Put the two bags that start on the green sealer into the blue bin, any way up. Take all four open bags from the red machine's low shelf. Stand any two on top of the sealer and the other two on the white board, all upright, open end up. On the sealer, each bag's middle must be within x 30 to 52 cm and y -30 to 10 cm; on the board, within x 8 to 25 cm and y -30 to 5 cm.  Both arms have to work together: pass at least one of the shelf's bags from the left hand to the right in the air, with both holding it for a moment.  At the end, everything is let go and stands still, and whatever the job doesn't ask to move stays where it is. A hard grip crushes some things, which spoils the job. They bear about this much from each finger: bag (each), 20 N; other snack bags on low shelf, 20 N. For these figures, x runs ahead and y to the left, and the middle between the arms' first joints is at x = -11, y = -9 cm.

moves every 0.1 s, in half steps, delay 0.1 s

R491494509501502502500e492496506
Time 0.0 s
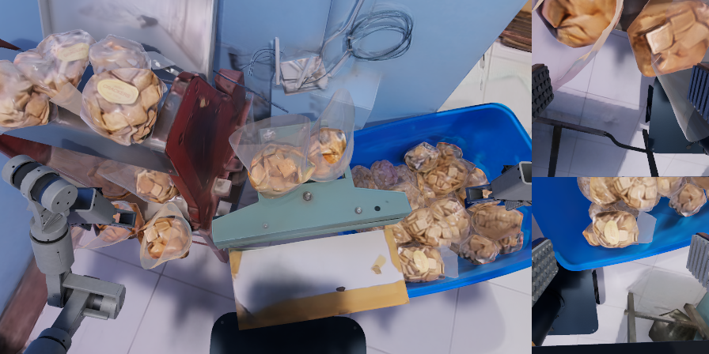C569 R626706313499600501600501495082e635677265 L414707300500600499600500497083e408686264

R460478532503506507500e472484524
R420456557506512513500e444468546
R385430575508516518500e418448560
R355408582509516520500e399430567
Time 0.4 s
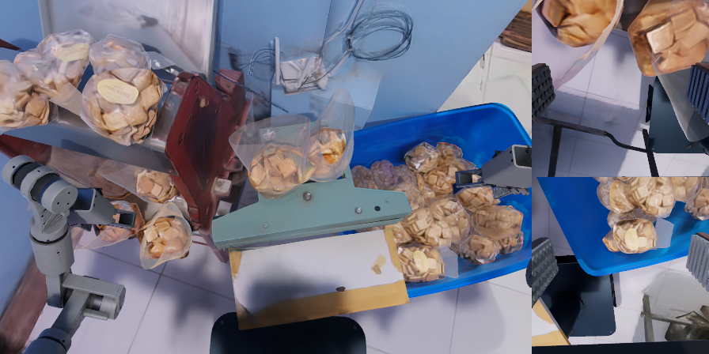C569 R614699321492600504599509488082e627671272 L414707300500600499600500497082e408686264

R332386580507514521500e387410566
R319368566507512521500e379394558
R319360546507510519500e378388541
R325360526505508515500e382386526
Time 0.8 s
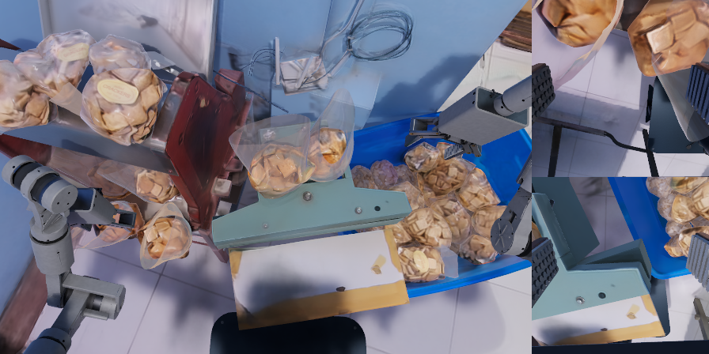C569 R574671337476596510593526476082e601649285 L414707300500600499600500497082e408686264

R340370508503506512500e395390511
R369390493503504507500e414406500
R402416488504502505500e436430495
R440450490e462458493
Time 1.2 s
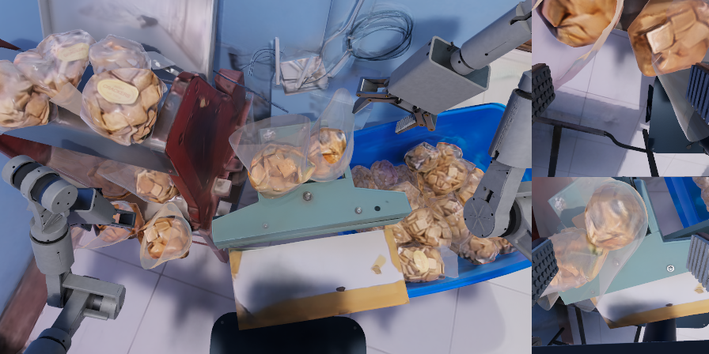C569 R546647337470594513591533473082e583631287 L414707300500600499600500497082e408686264

R479480497e485484496
R496496502
hold
hold
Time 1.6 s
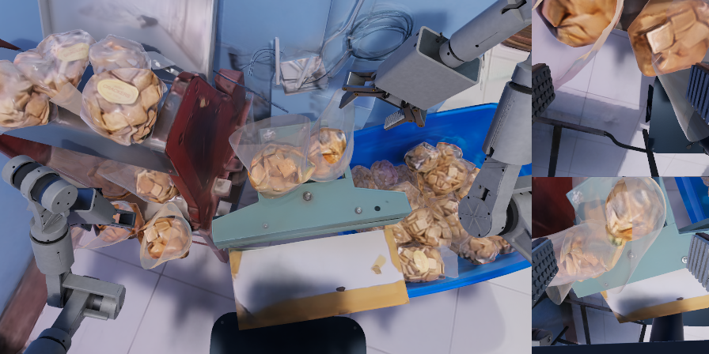C569 R543645336470594513590533473082e580627286 L414707300500600499600500497082e408686264

hold
R494512505501498497500
R488522508499494494500
R488524508497492493500
R488522508497492493500
R488522508498494492500
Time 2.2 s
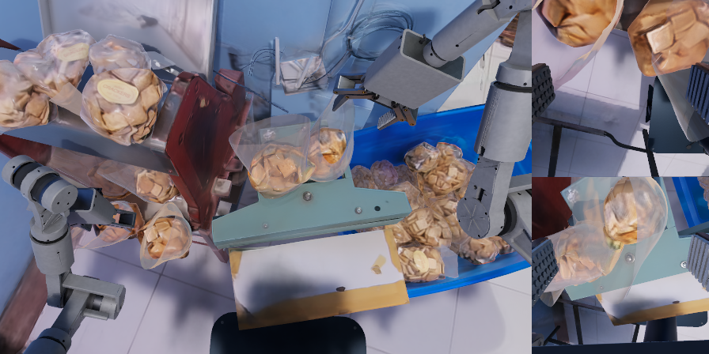C569 R540650338473596510593528477082e579626286 L414707300500600499600500497082e408686264

R486522509498494492500e509492505
R486522509497492493500e511488506
R493522510498494492500
R491522509499494494500
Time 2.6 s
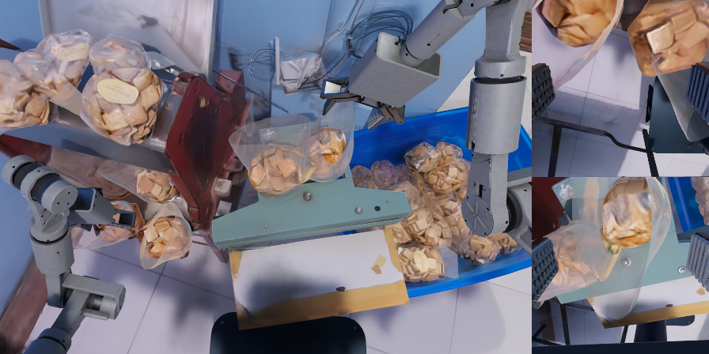C569 R538654339478597508595523481082e580624287 L414707300500600499600500497082e408686264

R487522510499492494500
R491524504498496496466
R496526500499500498466
R496528502500500500476
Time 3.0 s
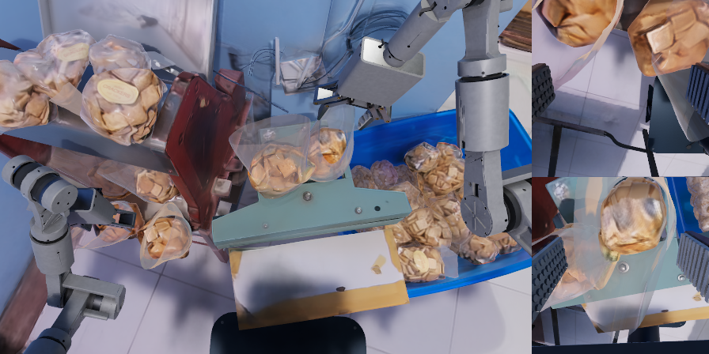C569 R536659341481598506597520485063e579623286 L414707300500600499600500497082e408686264

R495528503e512516503
R496528502500500500507e515516504
R502516504
R499518503
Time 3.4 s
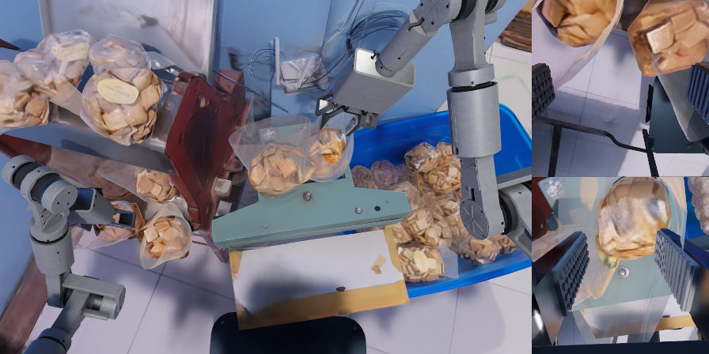C569 R535665341481598506597520485046e580627286 L414707300500600499600500497082e408686264

R496524502
R496528502
R496528502
R496528500
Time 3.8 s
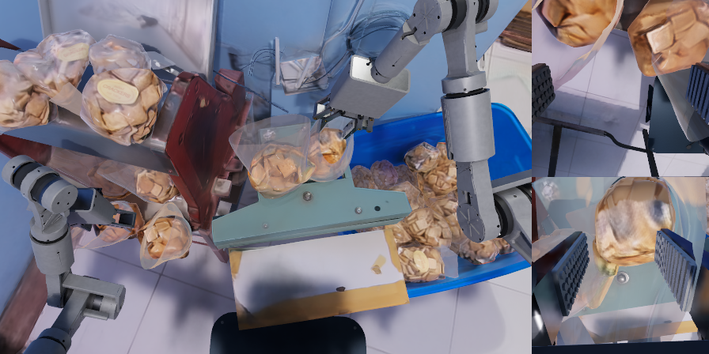C569 R534670342481598506597520485046e581630286 L414707300500600499600500497082e408686264

R497518499e515508504
R500500500e517494508
R506490504
R501486502502500499462
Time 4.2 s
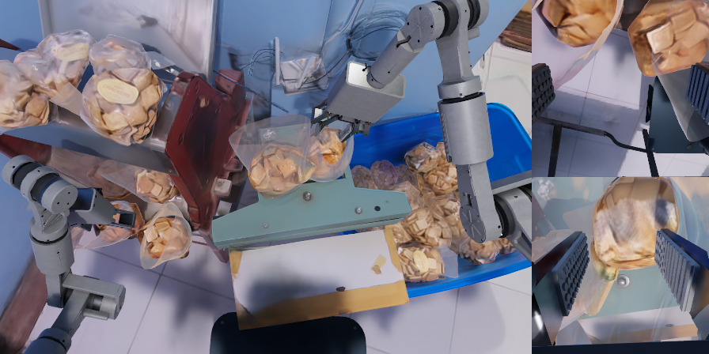C569 R534671342481598506597520485046e582631286 L414707300500600499600500497082e408686264

R499486503500500500462
R501486502500502500474
R502486499500502500494
R494484501
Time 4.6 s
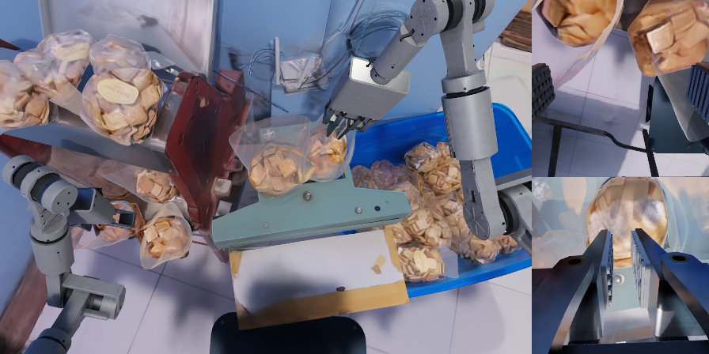C569 R535669341482598505597519484010e583628287 L414707300500600499600500497082e408686264

R496484502e510482507
R504482500e515484508
R513476499
R514476498
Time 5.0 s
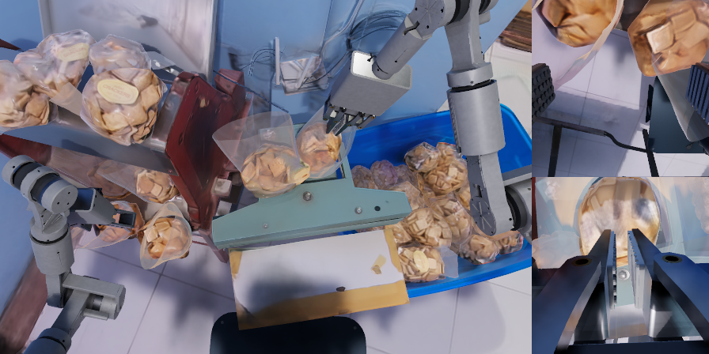C569 R535665341481598506597520485008e584626288 L414707300500600499600500497082e408686264

R513476500
R513476499
R513478499
R513478499
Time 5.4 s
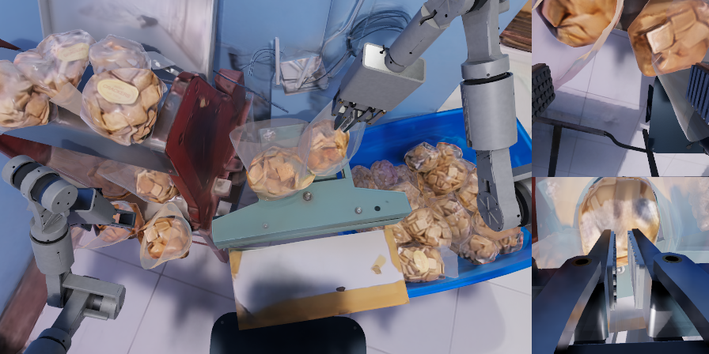C569 R538660340481598506597519484008e586624289 L414707300500600499600500497082e408686264

R513476499
R513476499
R514476498
R515476500
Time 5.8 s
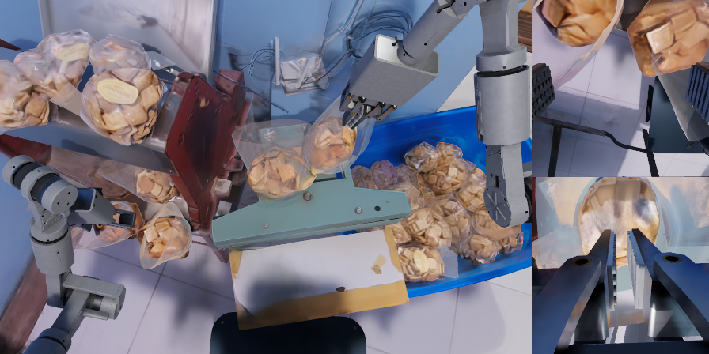C569 R541655339481598506597520484008e587621290 L414707300500600499600500497082e408686264

R513478500
R506488499
hold
hold
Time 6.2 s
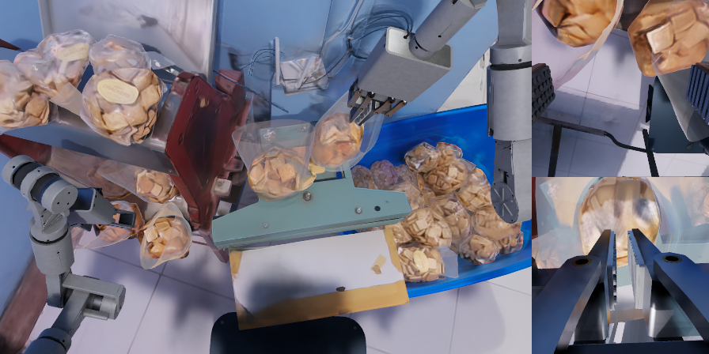C569 R543652339481598506597520484008e590620290 L414707300500600499600500497082e408686264

hold
R544518515500502496500e525510506
R660564541496506486500e590542518
R784610547489512476500e661570518
R692574524492510484500e609546507
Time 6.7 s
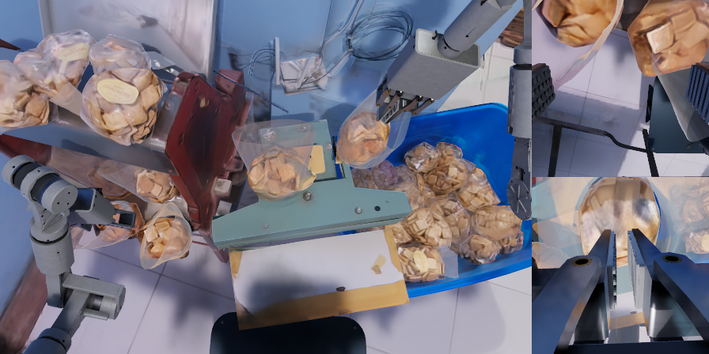C569 R575664346490600503598510481008e604626292 L414707300500600499600500497082e408686264

R705570500491510480500e616544493
R772582478486506474500e652552480
R720562471487510477500e621540477
R584522485496506491500e548514489
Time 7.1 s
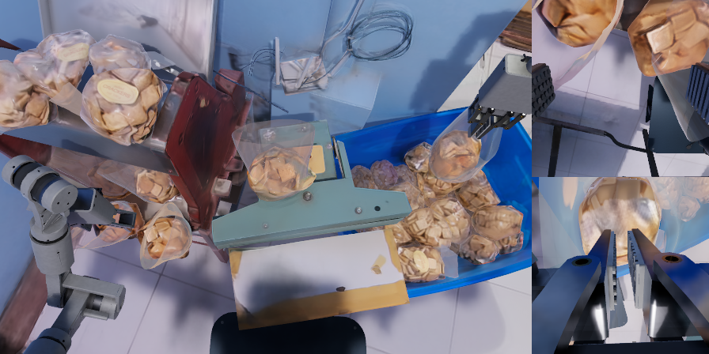C569 R620678342506600495597493475008e628636290 L414707300500600499600500497082e408686264

R514504498
hold
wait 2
R507516501500496500500e505510496
R524560504501488502500e522534485
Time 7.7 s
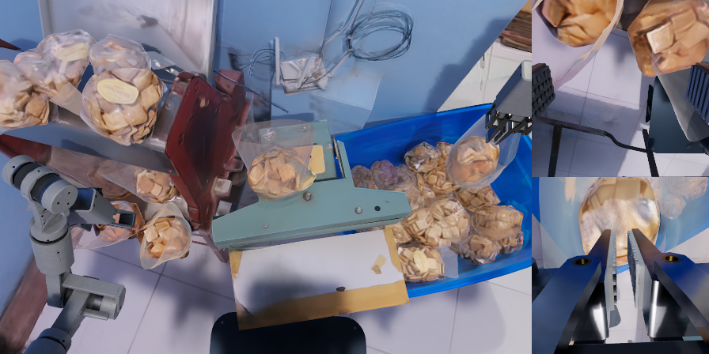C569 R622679342506600495597492475008e634638289 L414707300500600499600500497082e408686264

R546614505500482504500e543562469
R568660495498476505500e559580451
R587692478496472506500e572594431
R603706457498472505500e579596413
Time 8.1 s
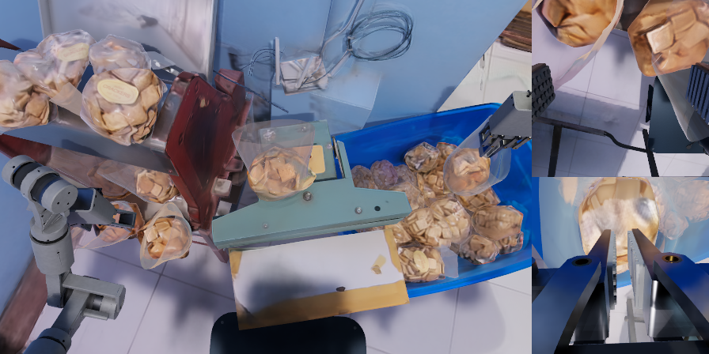C569 R635711343502600497600497495008e645654278 L414707300500600499600500497082e408686264

R611706435500474504500e581592399
R614694418500476504500e578576391
R611670407501480502500e570560390
R599636405500484500500e558544401
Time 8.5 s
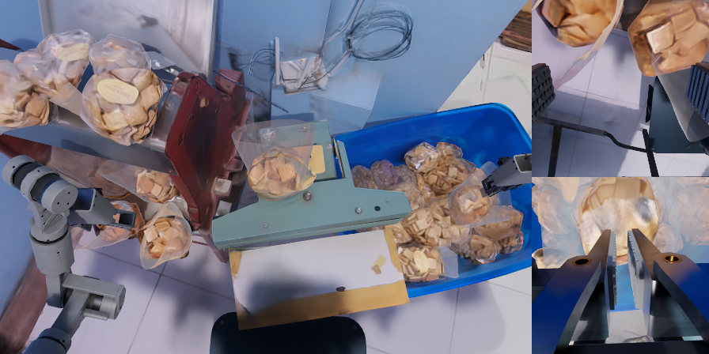C569 R658753328499600499599501515008e660670258 L414707300500600499600500497082e408686264

R578598420499488498500e542528423
R548556451e525514453
R517520479e509506481
R503502497
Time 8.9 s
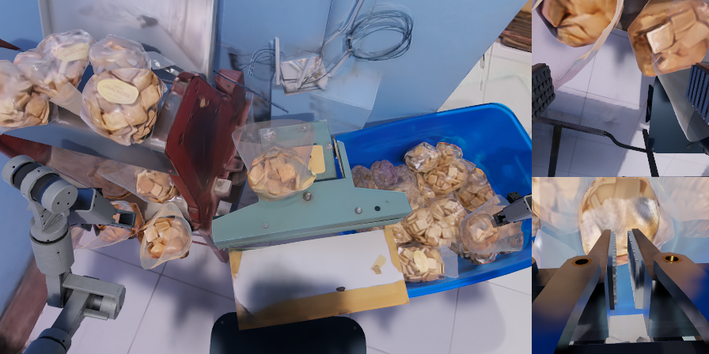C569 R669766317500600499598500520008e667675246 L414707300500600499600500497082e408686264

hold
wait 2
R501526493e495508494
R506574480e484522485
R504582471e482524484
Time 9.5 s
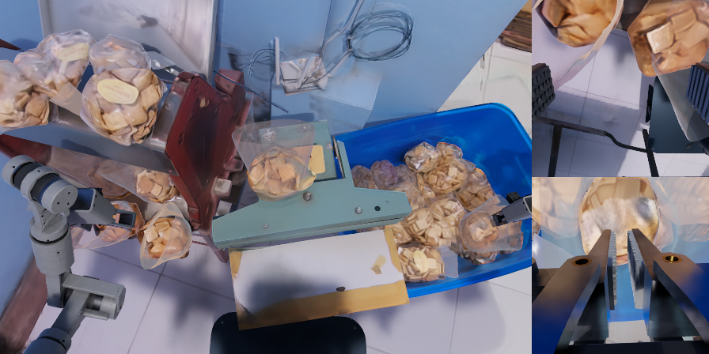C569 R669770318500600501598500521008e667676245 L414707300500600499600500497082e408686264

R498542481e490514489
R497508495
hold
hold
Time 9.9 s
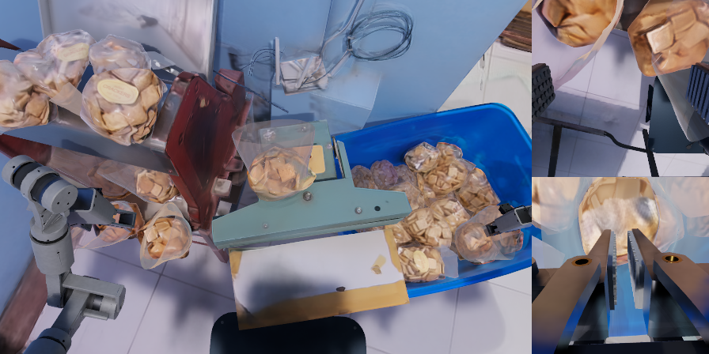C569 R670778314500600499598500520008e664678244 L414707300500600499600500497082e408686264

hold
hold
R500500500500500500540
R501498502501500502540
R500486500500500500540
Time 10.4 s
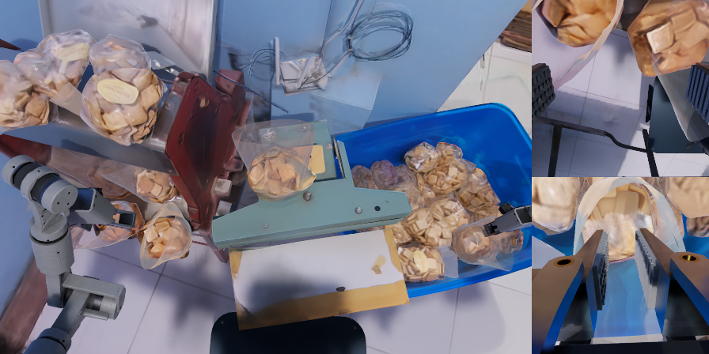C569 R669778314499600500598501521038e665678244 L414707300500600499600500497082e408686264

R502476499500500500527
R501472502500498500515
R500472500500500500507
R499472503
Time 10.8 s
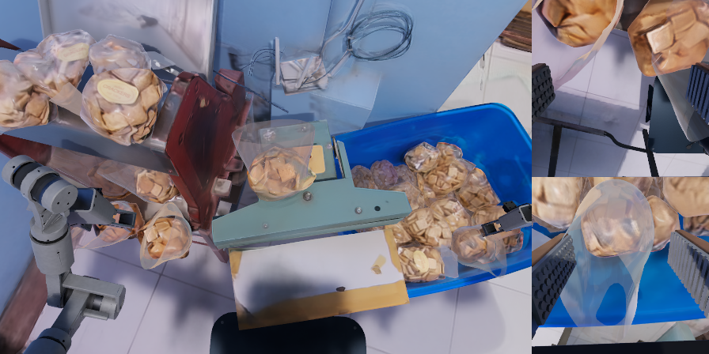C569 R669772314500600500598500521063e667677243 L414707300500600499600500497082e408686264

R502476499
R500474500
R501474502
R501472502
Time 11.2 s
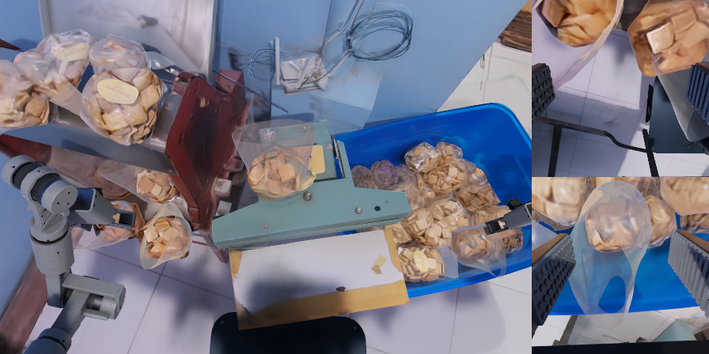C569 R670767314500600500598500521063e669676242 L414707300500600499600500497082e408686264

R502472499
R503474501
R500474500
R500486500
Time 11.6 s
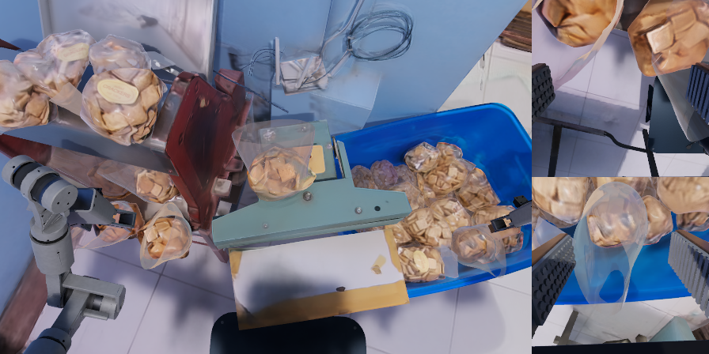C569 R670761314500600500598500521063e671675242 L414707300500600499600500497082e408686264

hold
hold
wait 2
R474494514503496505500e494502507
R402472554509484520500e476502529
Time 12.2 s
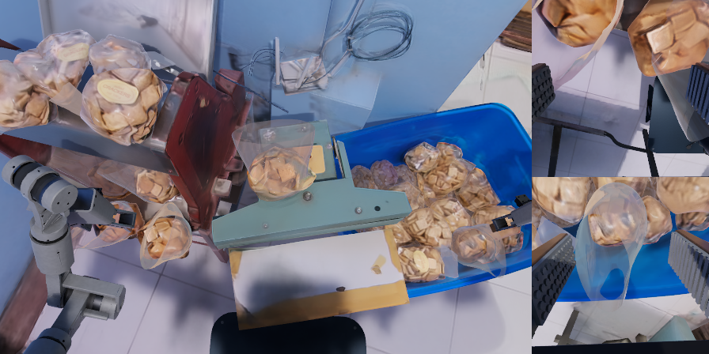C569 R668760315498600500598502521063e669674244 L414707300500600499600500497082e408686264

R311438596517470536500e451502556
R234390621525458550500e426498578
R180336622534446559500e407488594
R309392569520468535500e443490557
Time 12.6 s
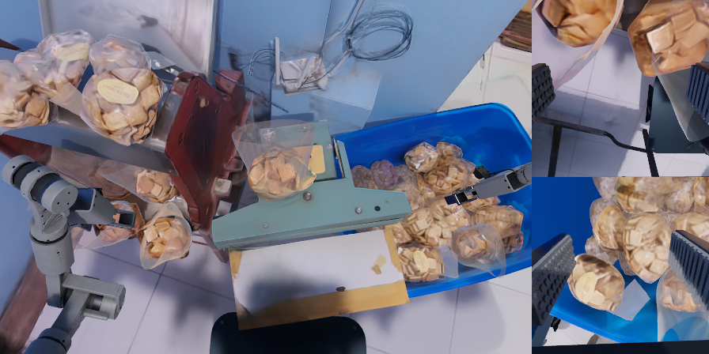C569 R614737338461591512580528553063e657673257 L414707300500600499600500497082e408686264

R303364550523464536500e436480561
R204274540536440554500e399464586
R308342523525460535500e430472559
R335342495525462530500e432466549
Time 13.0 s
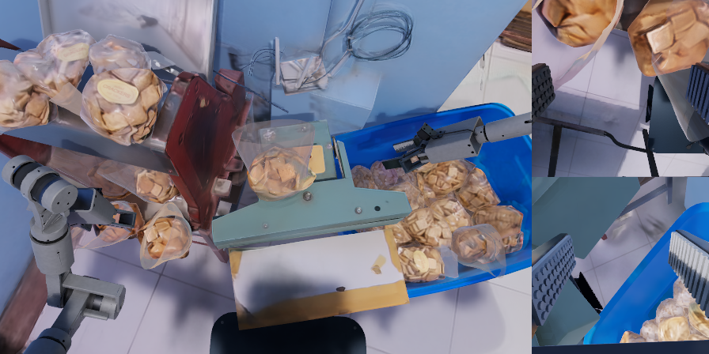C569 R573707346435576511553534578063e642668270 L414707300500600499600500497082e408686264

R276270463536442545500e406450563
R361350472524464528500e437464540
R399380463518472520500e450468530
R384354444523462525500e438458533
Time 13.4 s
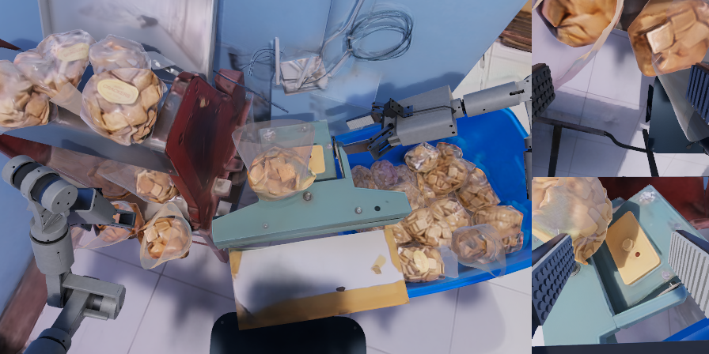C569 R540672339418557501519525595063e628661279 L414707300500600499600500497082e408686264

R417390455517472518500e454468524
R472462482505492506500e484490508
R495494498
R500500500
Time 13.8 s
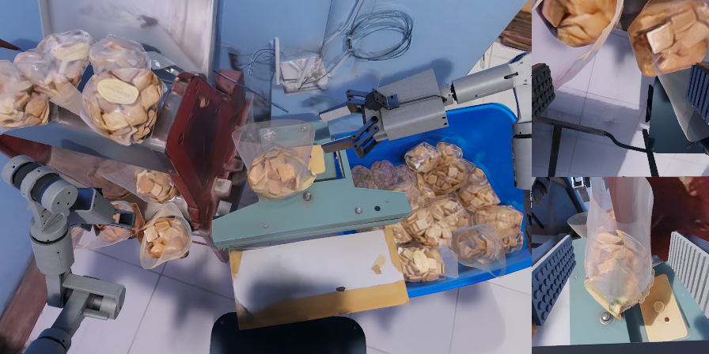C569 R526655333413548494502517598063e621656283 L414707300500600499600500497082e408686264

hold
hold
R488506499500500500485
R479512498500500500485
R477514498501500502489
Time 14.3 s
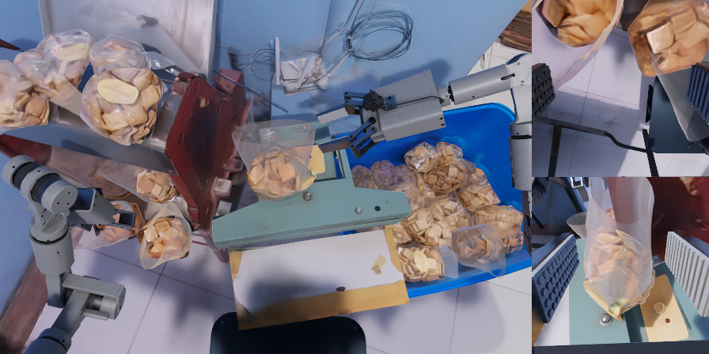C569 R525655332413549494502517598052e620657283 L414707300500600499600500497082e408686264

R477514498
R476516496
R481510498
R481510498
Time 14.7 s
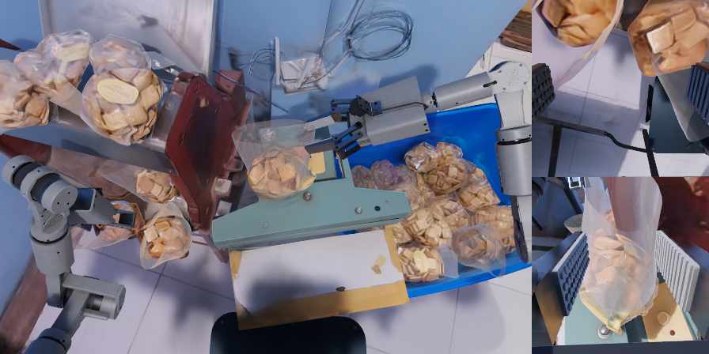C569 R519659332413548494503517598046e617659282 L414707300500600499600500497082e408686264

R479514498
R477514498
R477514498
R476514496
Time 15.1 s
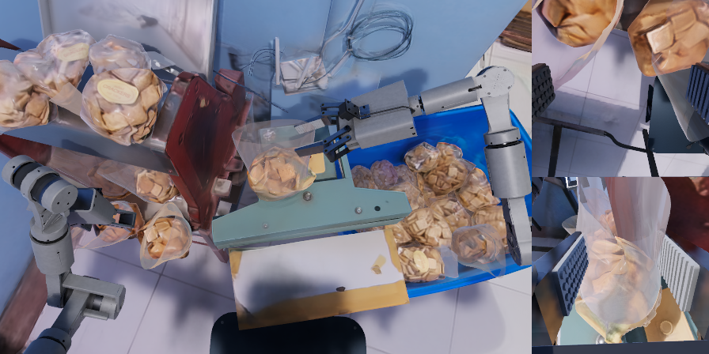C569 R515661332412548494503517598046e614660281 L414707300500600499600500497082e408686264

R483510497
R483510497
R478512499
R475514498500502500500
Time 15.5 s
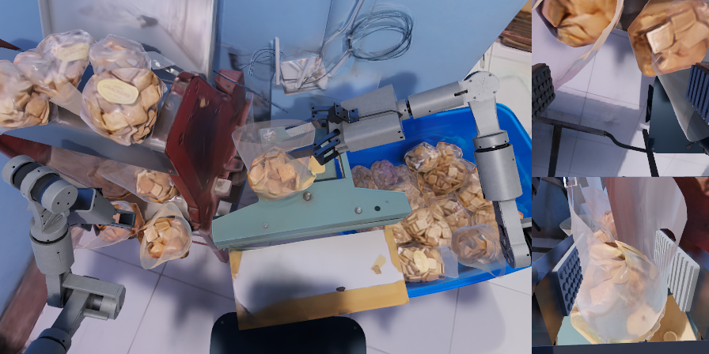C569 R510664332412548494503517598046e612661280 L414707300500600499600500497082e408686264

R477514498
R479514497
R483510497
R492498497
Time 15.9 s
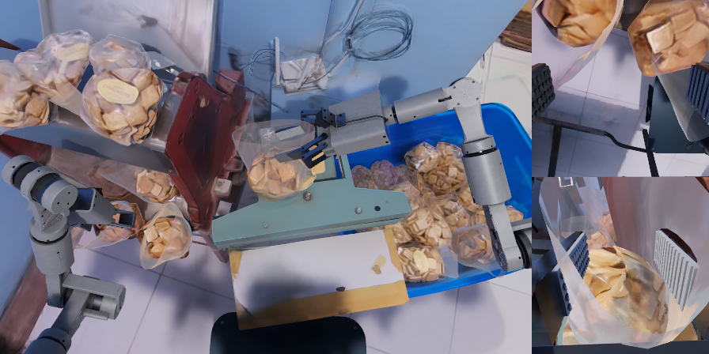C569 R506667331412548495504517598046e609662280 L414707300500600499600500497082e408686264

R497490499
R500486500500500500462
R500486500500500500462
R500486500500500500474
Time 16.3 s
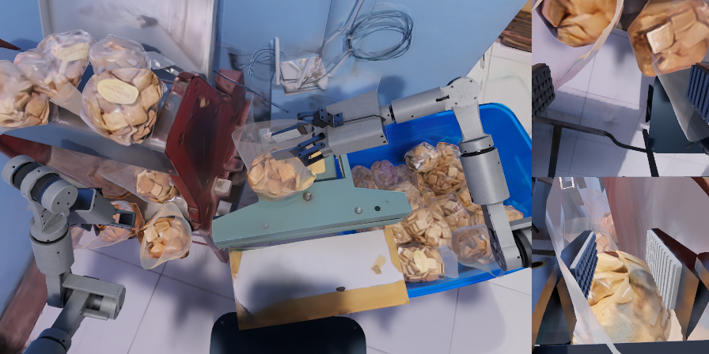C569 R505665331412548495504517598014e608661280 L414707300500600499600500497082e408686264

R500486500500500500494
R500486500
R500484500
R500478500
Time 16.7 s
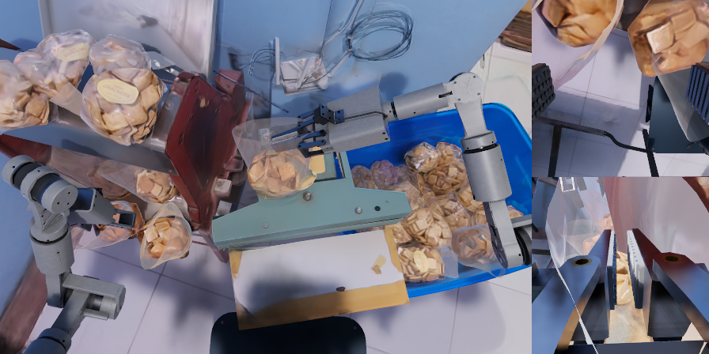C569 R506663331413548495504517599008e608659281 L414707300500600499600500497082e408686264

R500474500
R500472500
R500472500
R500482500
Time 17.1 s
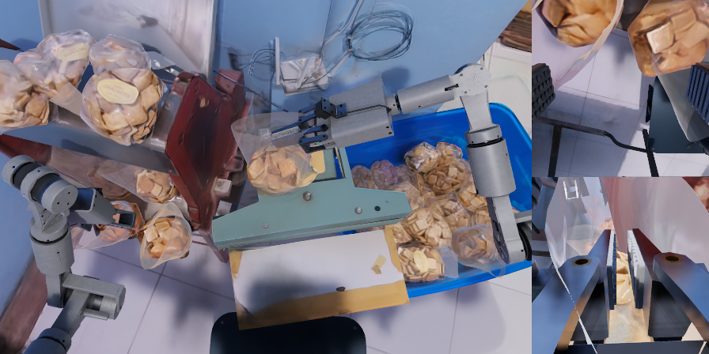C569 R506658331413548495504517598008e608657282 L414707300500600499600500497082e408686264

R498494501
hold
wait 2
R533490524504508505500e523508498
R618470580510528511500e578526488
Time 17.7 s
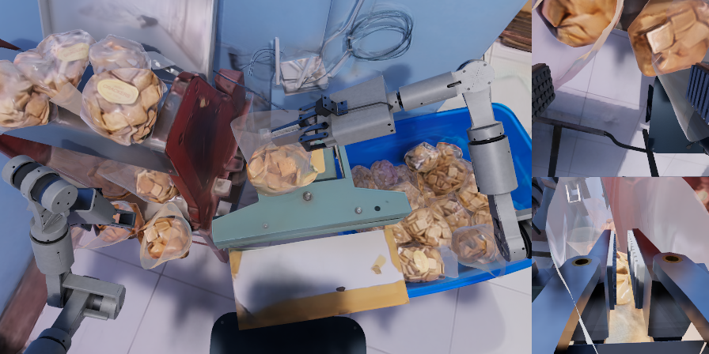C569 R508655333412547497505516599008e614658282 L414707300500600499600500497082e408686264

R716452623517548514500e634536475
R763444616527554510500e660536459
R747448577528548503500e648524453
R663466537519530498500e596510464
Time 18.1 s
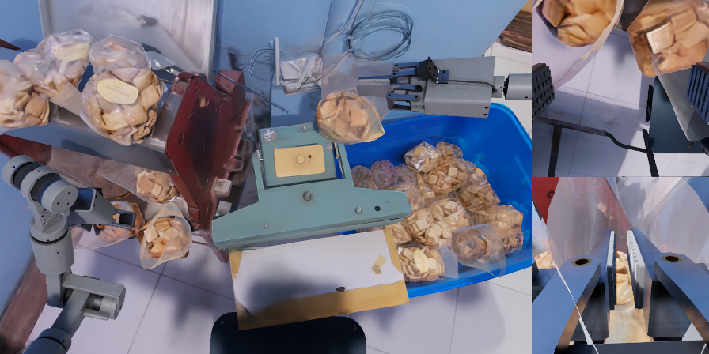C569 R557642355414536537540501592008e635663277 L414707300500600499600500497082e408686264

R564490510507512497500e537502485
R512500501
hold
hold
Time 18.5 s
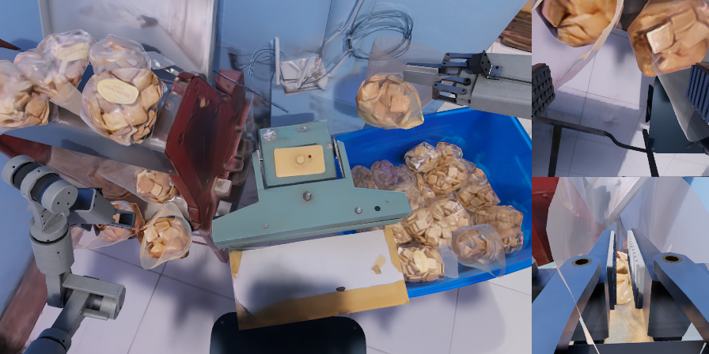C569 R565641357417536542544497590008e645664273 L414707300500600499600500497082e408686264

hold
R511508510500502504500e499508494
R550534541497514512500e502532475
R607576574492530521500e505560449
R672630590490544527500e508582421
R738688581488560526500e509592395
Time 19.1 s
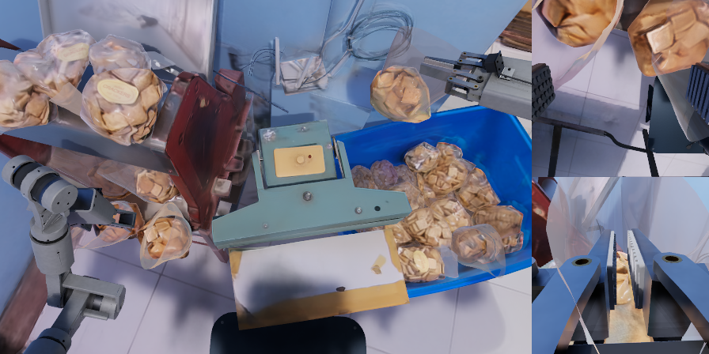C569 R588655371423526558562507578008e645675263 L414707300500600499600500497082e408686264

R798746543483572521500e510594374
R679658505489542510500e506552422
R697678464484546503500e503546417
R655628472490536502500e502532437
